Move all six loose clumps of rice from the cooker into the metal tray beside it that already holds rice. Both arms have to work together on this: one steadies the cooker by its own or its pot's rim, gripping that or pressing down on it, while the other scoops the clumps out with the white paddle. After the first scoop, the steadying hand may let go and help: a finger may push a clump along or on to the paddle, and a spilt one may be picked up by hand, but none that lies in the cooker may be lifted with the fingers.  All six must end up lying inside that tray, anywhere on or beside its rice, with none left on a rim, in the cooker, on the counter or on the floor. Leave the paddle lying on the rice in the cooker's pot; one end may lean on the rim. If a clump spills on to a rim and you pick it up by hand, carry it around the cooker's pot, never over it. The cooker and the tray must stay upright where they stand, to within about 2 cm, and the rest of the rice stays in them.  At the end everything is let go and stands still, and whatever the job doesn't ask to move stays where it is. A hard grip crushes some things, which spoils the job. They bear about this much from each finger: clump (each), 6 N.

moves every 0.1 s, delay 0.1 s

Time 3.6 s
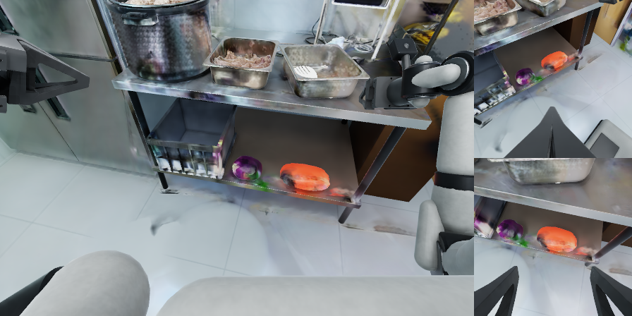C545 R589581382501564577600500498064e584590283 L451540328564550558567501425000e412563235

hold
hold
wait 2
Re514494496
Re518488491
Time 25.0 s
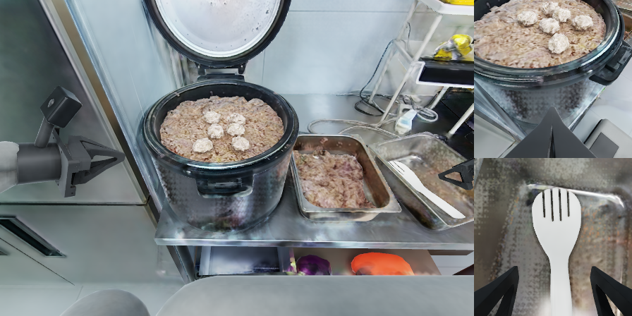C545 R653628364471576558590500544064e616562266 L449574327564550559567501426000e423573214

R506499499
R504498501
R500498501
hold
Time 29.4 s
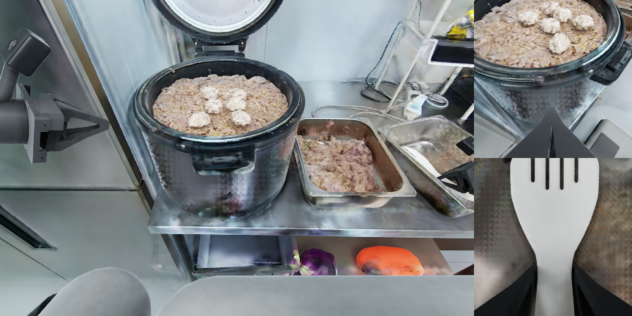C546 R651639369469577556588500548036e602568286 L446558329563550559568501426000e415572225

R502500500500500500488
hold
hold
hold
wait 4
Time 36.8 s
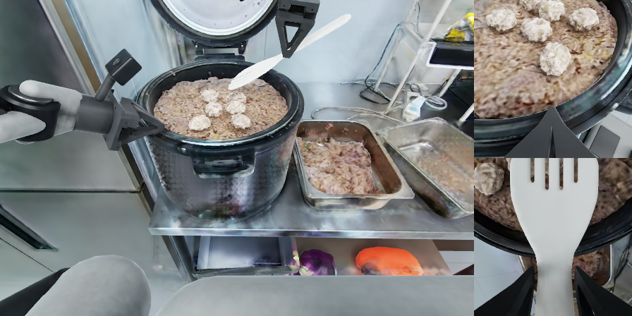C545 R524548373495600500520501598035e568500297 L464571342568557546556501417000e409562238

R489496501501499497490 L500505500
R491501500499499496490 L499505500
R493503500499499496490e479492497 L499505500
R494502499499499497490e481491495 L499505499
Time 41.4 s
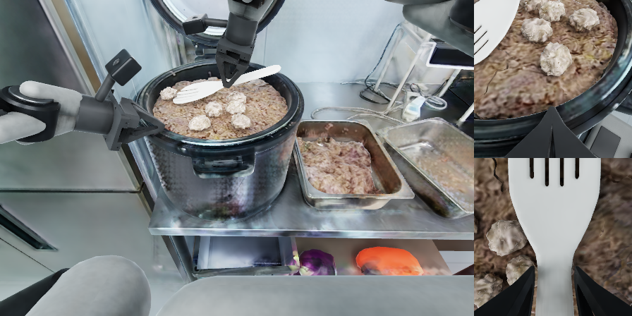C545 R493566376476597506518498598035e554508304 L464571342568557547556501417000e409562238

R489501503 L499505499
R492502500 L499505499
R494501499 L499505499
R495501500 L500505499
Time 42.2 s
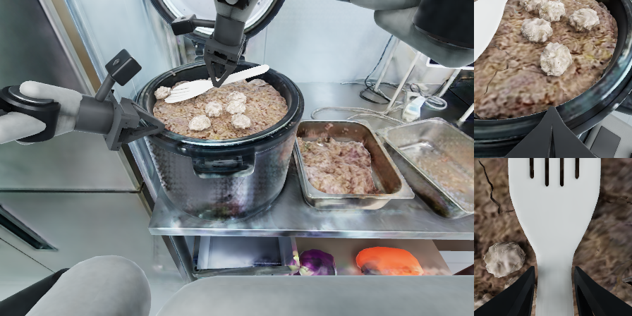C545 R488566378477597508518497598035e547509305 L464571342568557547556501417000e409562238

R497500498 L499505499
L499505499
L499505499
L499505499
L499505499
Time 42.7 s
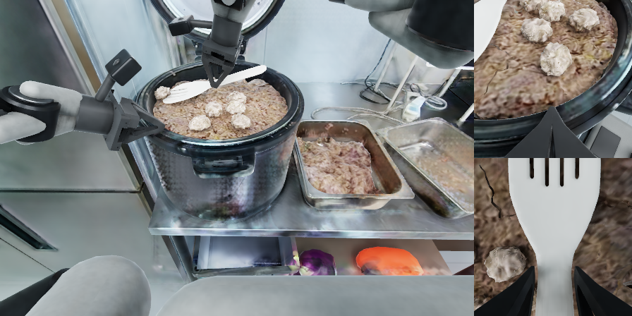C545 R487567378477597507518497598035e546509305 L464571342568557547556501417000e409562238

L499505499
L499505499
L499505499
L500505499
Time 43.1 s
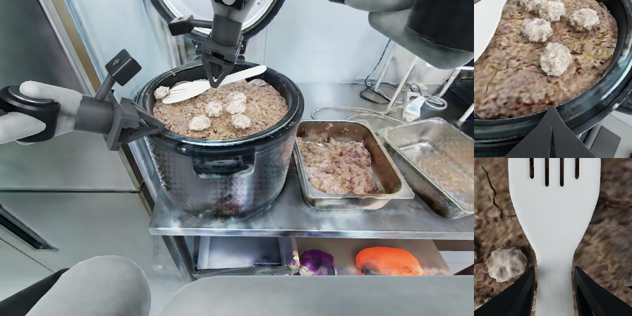C545 R486567378476597507518498598035e546510305 L464571342568557547556501417000e409562238

L500505499
L499505499
L499505499
L499505499
R495500501 L500505499
R490500502 L499505499
R489503501500500502490 L499505499
R490505500501499505490 L499505499
R500508501502500510490 L499505499
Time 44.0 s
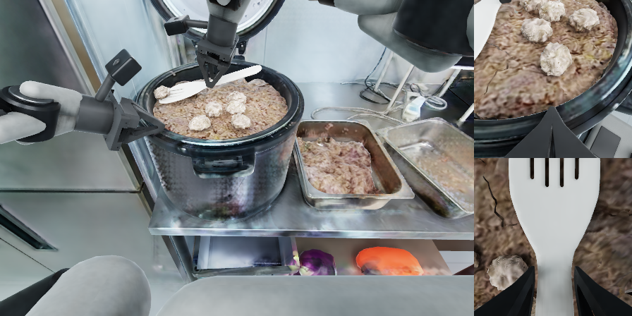C545 R484567378475597506518498598035e546511305 L464571342568557547556501417000e409562238

R507508500503500515490 L499505499
R514507502503501517490 L499505500
R515506502503502517490 L500505499
R513504501503502516490 L499505499
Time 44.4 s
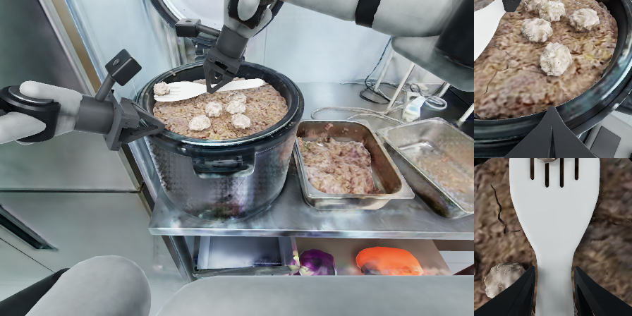C545 R485570377456589509517498598035e560517308 L464571342568557547556501417000e409562238

R511501500503501515490 L499505499
R516490500503501514490 L499505499
R521479498503501513490 L499505499
R516484501502501507490 L499505499
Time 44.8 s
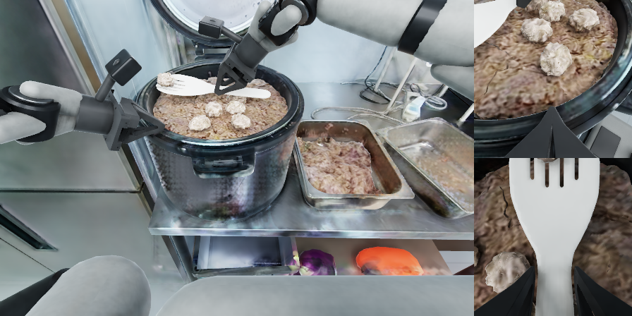C545 R489569376438577512517499598035e575524306 L464571342568557547556501417000e409562238

R508493503 L500505499
R498499499 L500505499
R497500499 L499505499
R497500499 L499505499
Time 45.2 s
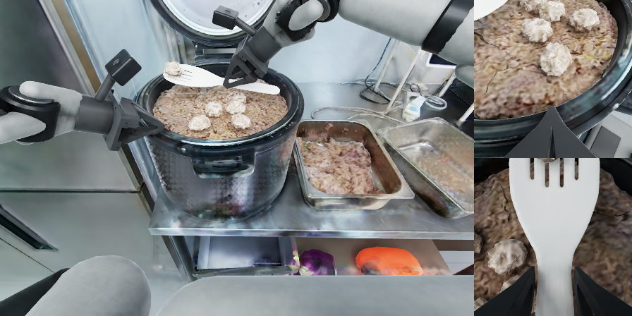C545 R493566377435575514519498598035e580524304 L464571342568556547556501417000e409562238

R497499499 L499505499
R498499499 L500505499
L500505499
L499505499
L499505499
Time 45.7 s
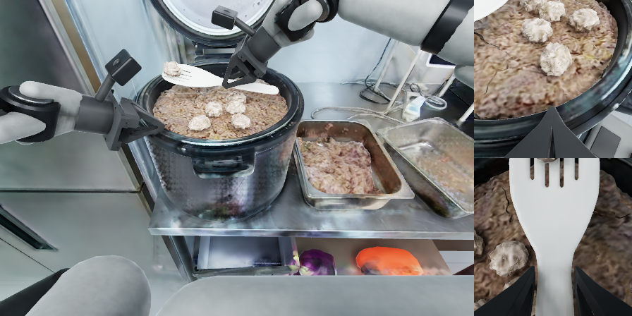C545 R493566377435575514519498598035e581523304 L464571342568556547556501417000e409562238

L500505499
L499505499
L499505499
R515499499500501500490 L500505499
R530500497 L500505499
R541500499499503500490 L499505499
R543502499499504499490 L499505499
R539501495 L499505499
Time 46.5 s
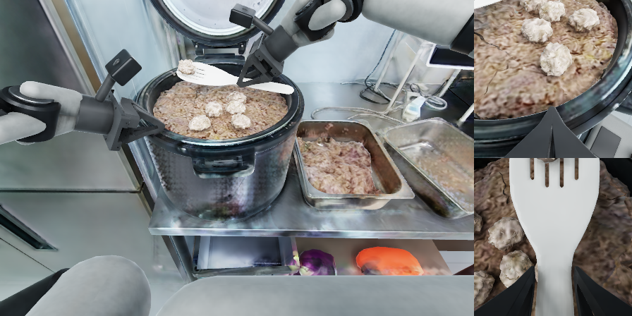C545 R503565377435574516521497598035e587522300 L464571342568556547556501417000e409562238

R537501494498501500490 L499505499
R539501495 L499505499
R540502495498502500490 L499505499
R539503494 L499505499
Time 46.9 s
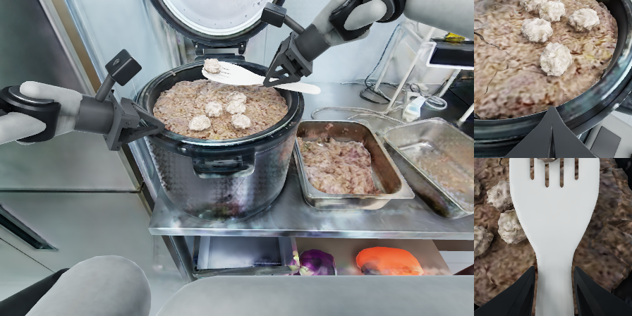C545 R517564375436575518523497597035e596519293 L464571342568556547556501417000e409562238

R539503494498502499490 L499505499
R539502495 L499505499
R538502495499502499490e517501483 L499505499
R539502495e517501482 L499505499
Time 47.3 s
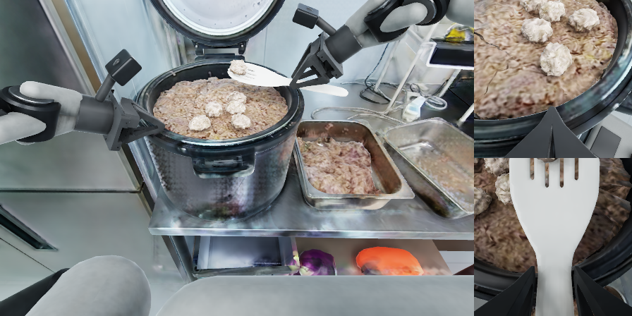C545 R532564374436575518526498597035e602517286 L464571342568556547556501417000e409562238

R540503495499502499490 L499505499
R540502496499502499490 L499505499
R539502495499502499490 L499505499
R540502495 L499505499
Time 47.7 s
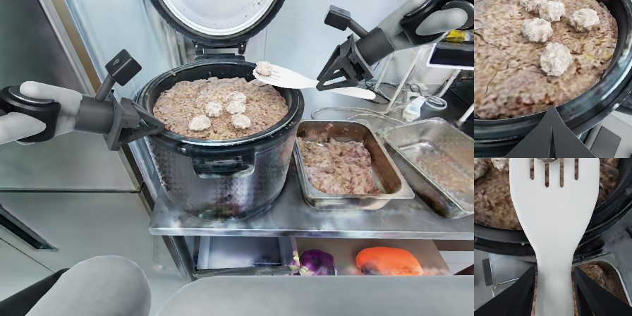C545 R546565372437575519528499596035e607517280 L464571342568556547556501417000e409562238

R542502496499502499490 L499505499
R542501497499503499490 L499505499
R542501497499503499490 L499505499
R541501496 L499505499
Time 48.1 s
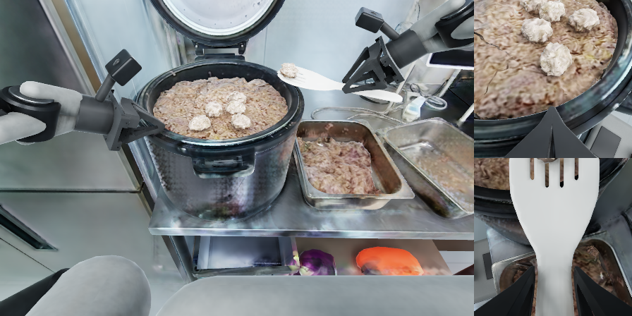C545 R560565371437575520530499595035e610516274 L464571342568556547556501417000e409562238

R542501496499502498490 L499505499
R542501496499503498490 L499505499
R541501496499503499490 L499505499
R540507495499503499490 L499505499
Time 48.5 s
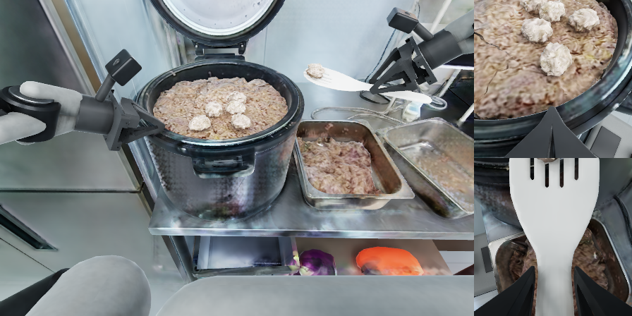C545 R575565370438575522533499595034e612515270 L464571342568556547556501417000e409562238

R539513494498504498490 L499505499
R530513495498504498490 L499505499
R524519495498504498490 L499505499
R522528495499505498490 L499505499
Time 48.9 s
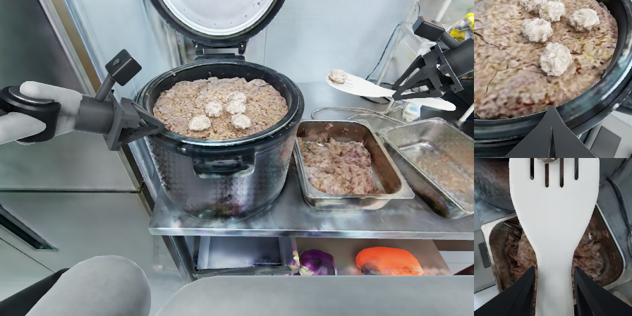C545 R587568369440576524537499593034e614515267 L464571342568556547556501417000e409562238

R520527496499506498490 L499505499
R515533494497507498490 L499505499
R510534496498507498490 L499505499
R508537496498507498490 L499505499
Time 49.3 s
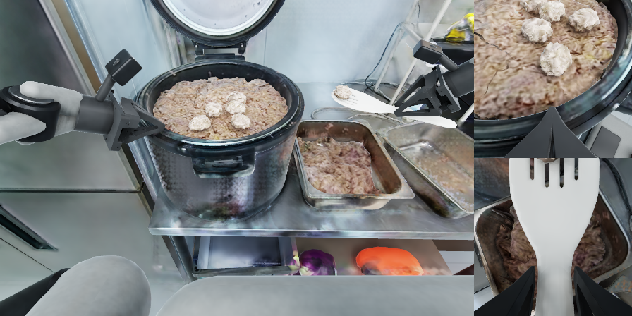C545 R593579368444578529544499590034e615518266 L464571342568556547556501417000e409562238

R505526495498505499490 L499505499
R502526495497504497490e504510500 L499505499
R502531496496506494490e503511503 L499505499
R504528496496505494490 L500505499
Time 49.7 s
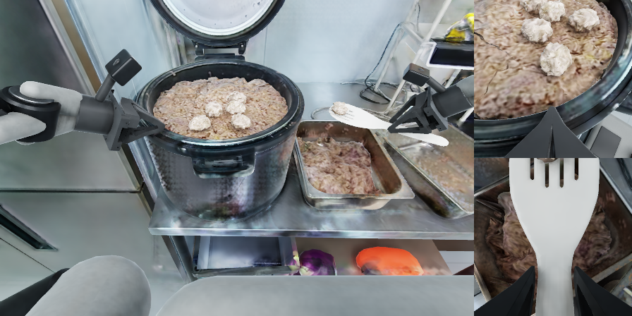C545 R594590367449580531551499586034e615521267 L464571342568556547556501417000e409562238

R502529493492504491490 L499505499
R499526496491504487490 L499505499
R493520499490503485490 L499505499
R491513501490502485490 L499505499
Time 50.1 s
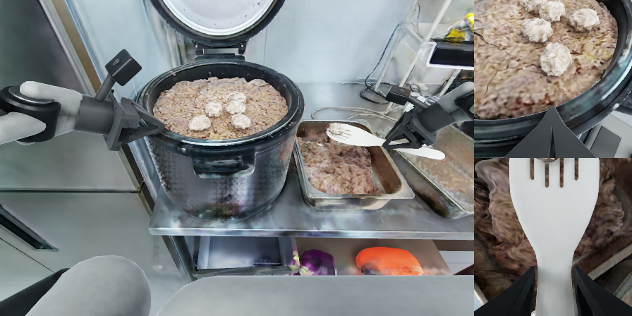C545 R595603365463590525558501582034e614524271 L464571342568556547556501417000e409562238

R491505505490500484490 L499505499
R491501506489500484490 L499505499
R490498507489500485490 L499505499
R490496507489500485490 L499505499
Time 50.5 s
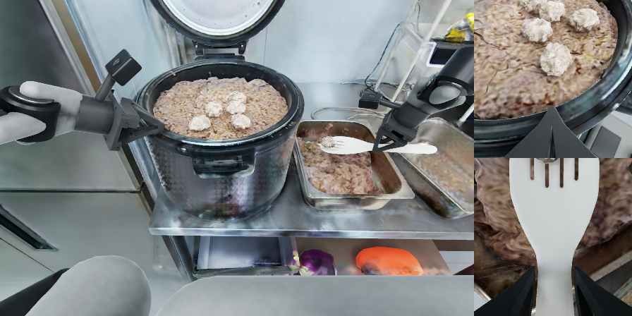C545 R591606366485598511558500581034e608526281 L464571342568556547556501417000e409562238

R489491508489500484490 L499505499
R487486509489500484490 L499505499
R488481509490499485490 L499505499
R492479506490500486490 L499505499
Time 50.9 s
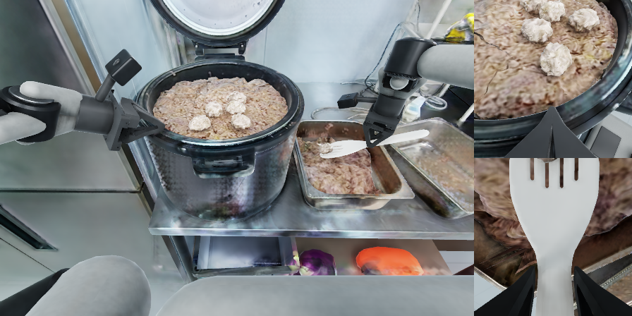C545 R588603368508600494558500582034e597524292 L464571342568556547556501417000e409562238

R502481499493501490490 L499505499
R509484495497501494490 L499505499
R517479491501501500490 L499505499
R520472490503500505490 L499505499
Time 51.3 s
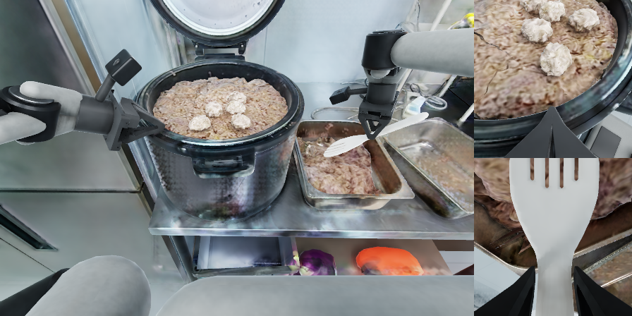C545 R587597368519597487557500582034e590520296 L464571342568556547556501417000e409562238

R519468493506499510490 L499505499
R516468498509499513490 L499505499
R513472499511499514490 L499505499
R513475498510499515490 L499505499
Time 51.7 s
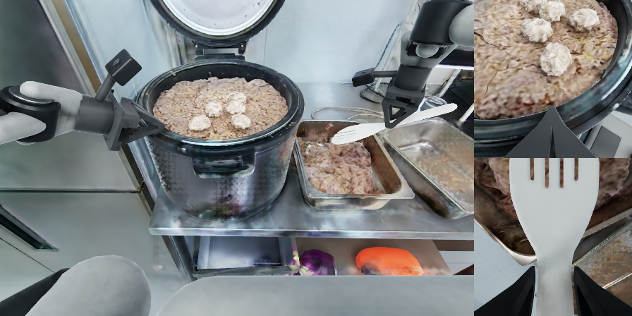C545 R592585367504600497554501584034e599514286 L464571342568556547556501417000e409562238

R514476498510498515490 L499505499
R514479497509498515490 L499505499
R510489497505500509490 L499505499
R507498498 L499505499
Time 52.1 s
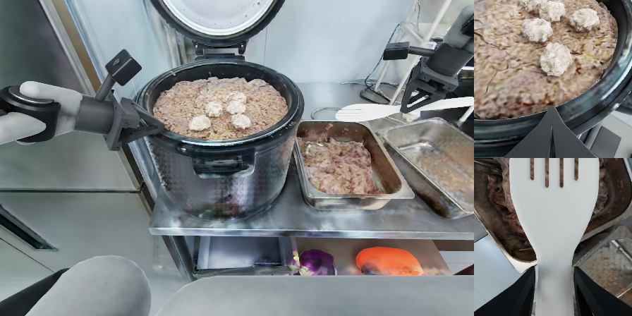C545 R596575367483598510551500586034e607511275 L464571342568556547556501417000e409562238

R499502499 L499505499
R498501500 L499505499
L499505499
L499505499
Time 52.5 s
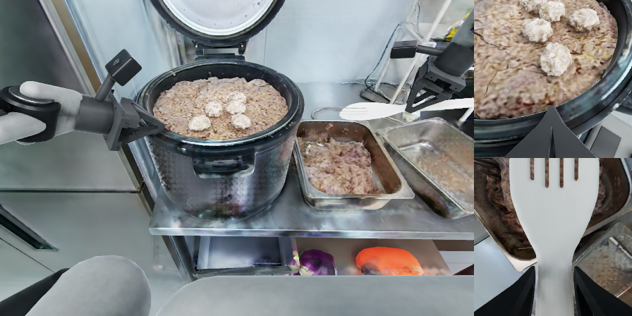C545 R597575366482598511551500586034e608511274 L464571342568556547556501417000e409562238

L499505499
L499505499
L499505499
L499505499
L499505499
L499505499
L499505499
R494487501502494504490 L499494499
R488474502504488508490 L499483499
R487468501504487510490 L501478503499501502500
R490467501504488510490 L504475508500502504500
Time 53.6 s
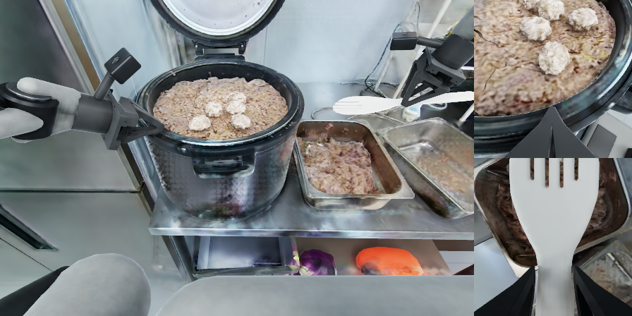C545 R592570367473596511540501591034e608511273 L464570342568558545556499417000e409560240

R486471502503488509490 L510483516498504508500
R485475503503490507490 L516490522496506511500
R479482504502490504490 L520495526495507513500
R473485505501490502490 L522495529496508515500
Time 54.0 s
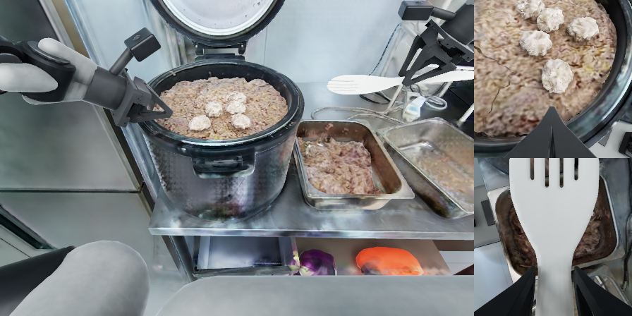C545 R586559368461591511525499597034e608510273 L469567347563568537551500414000e407546252

R467489507500491498490 L523497530496508515500
R466492509500492496490 L523498529496508515500e526442545
R478495506500496497490 L515497518498505510500e519468529
R479497506500497496490 L517500516497506508500
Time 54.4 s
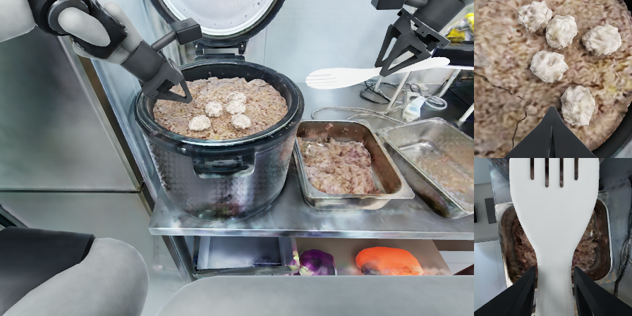C545 R572556371461592506512498599034e605510278 L477566358551582528542504409000e413522269

R477498507500497494490 L519504520494506510500
R475497505499496495490 L517500518496505509500
R474499505498495495490 L519500517497507509500
R474500506499496494490 L521499522496507510500
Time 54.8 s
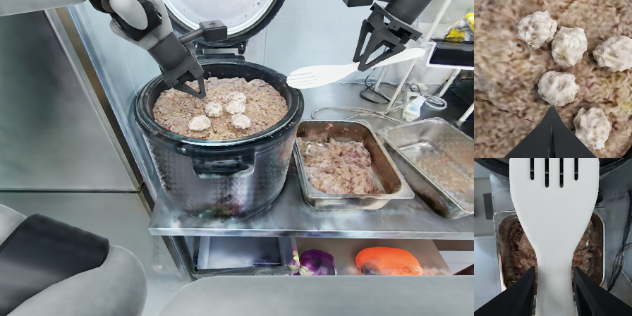C545 R562554374466594505506497600034e601510283 L482568365542589518535502406000e424511280

R478499505499497496490 L517498519497506509500
R476499505499496496490e481492512 L518501516497506509500
R480499507499497494490e479490512 L516500519497505509500
R478497507500496495490 L518499520497506509500
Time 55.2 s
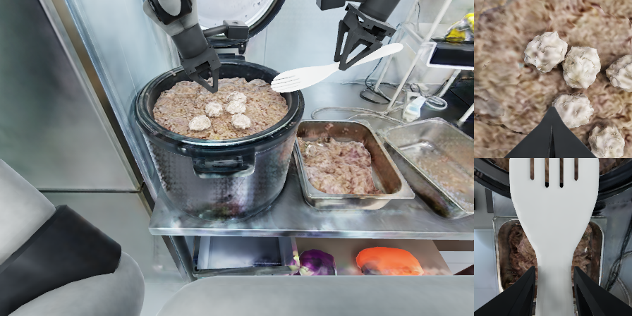C545 R553555376472596501500499600034e595509289 L488569372531595510528501404000e436505289

R484495503501497497490 L513500509498504505500
R491498503500499498490 L505500504e502507506
R495499504500500497490 L502498502e494510502
R491500503499499497490e486492504 L502497501
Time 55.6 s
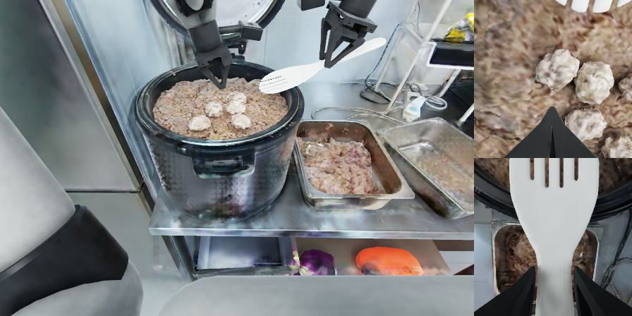C545 R546555378475597501495498600034e590508292 L492570375524597507524501403000e444504295

R490498502499498497490e486491503 L501496502
R493496502 L501495502
R494496502 L501496501
R495498502500500498490 L501497501e495508501
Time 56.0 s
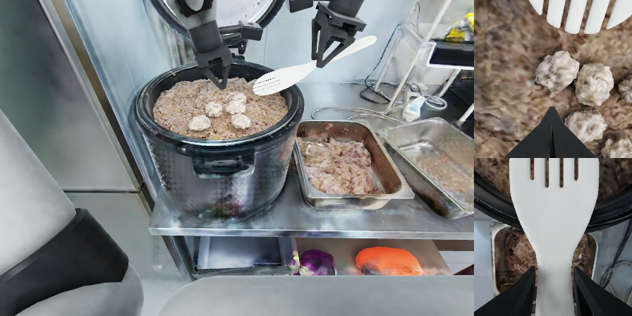C545 R542555378478598499493499600034e586506294 L492570375525597507524501403000e443505295

R496498503 L501498501e495509502
R497498502500499498490
R501499501e493492499 L499502499
R503498501e494492498
